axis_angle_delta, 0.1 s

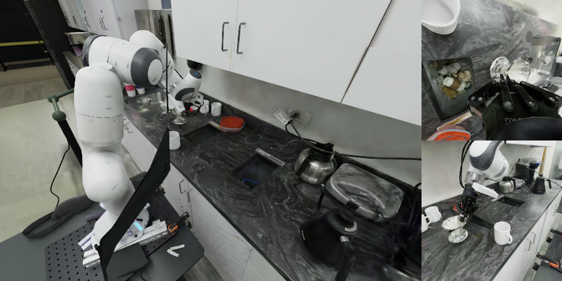R 525 364 129, 0 51 -86, 2 86 51, 8. Camera 3 -516 661, 53 60 -60, 75 -66 1

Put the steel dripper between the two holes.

position: -4.5 -4.1 3.8; rotation: -0.40 -0.13 -0.91 4.0; gripper: 0.0
